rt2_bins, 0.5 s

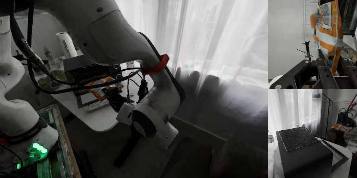R 324 -63 207, -18 98 4, -2 4 -100, 22. Camera 197 -503 565, 42 65 -63, 81 -59 -7

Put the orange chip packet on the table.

0 125 108 84 130 128 137 190
